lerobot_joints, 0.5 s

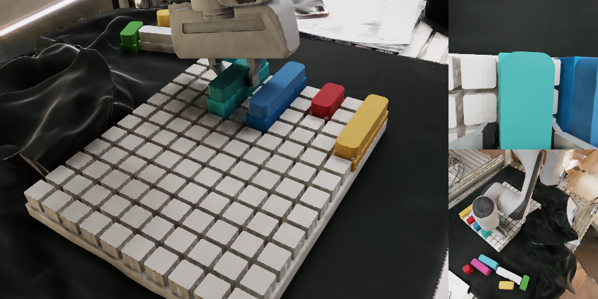R joints 15 35 -14 -116 -9 142 56, 567 -19 65, -12 -24 -96, 0 -97 24, 32. Camera 73 -330 425, 62 44 -65, 53 -84 -6
{"j1.pos": 15.1, "j2.pos": 35.4, "j3.pos": -14.3, "j4.pos": -116.1, "j5.pos": -8.5, "j6.pos": 142.1, "j7.pos": 55.9, "grip.pos": 41}

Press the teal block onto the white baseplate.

{"j1.pos": 15.0, "j2.pos": 36.1, "j3.pos": -14.1, "j4.pos": -115.9, "j5.pos": -8.5, "j6.pos": 142.5, "j7.pos": 56.0, "grip.pos": 0}
